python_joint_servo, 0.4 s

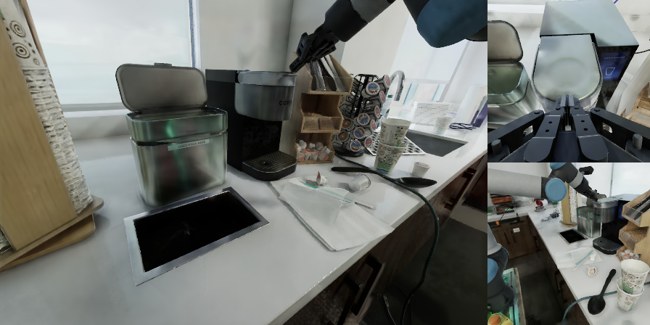R joints -192 -92 104 -151 -76 347, 643 57 347, 75 8 -65, 11 -99 0, 1. Camera 264 484 324, 73 -53 -42, -57 -82 5
arm.servo_j([-3.359, -1.598, 1.822, -2.630, -1.324, 6.060])
arm.gripper.move(0.001)

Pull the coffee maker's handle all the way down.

arm.servo_j([-3.362, -1.605, 1.833, -2.637, -1.321, 6.060])
arm.gripper.move(0.000)
